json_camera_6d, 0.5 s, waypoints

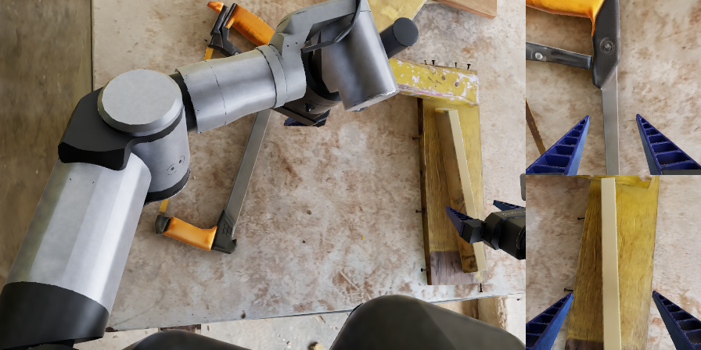R 366 55 1008, -38 -39 84, 92 -9 38, 103. L 12 -99 930, -32 11 94, 89 37 26, 63. Camera 863, 36 -20 -91
{"right": {"position": [0.366, 0.055, 1.008], "rotation": [0.073, -0.917, -0.391, 0.921, -0.089, 0.379], "gripper": 0.103}, "left": {"position": [0.012, -0.099, 0.930], "rotation": [0.318, -0.923, 0.218, 0.893, 0.369, 0.257], "gripper": 0.063}}

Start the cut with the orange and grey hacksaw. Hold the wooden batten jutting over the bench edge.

{"right": {"position": [0.356, 0.045, 1.030], "rotation": [0.076, -0.915, -0.395, 0.920, -0.088, 0.382], "gripper": 0.063}, "left": {"position": [0.001, -0.099, 0.952], "rotation": [0.309, -0.927, 0.212, 0.893, 0.360, 0.270], "gripper": 0.022}}
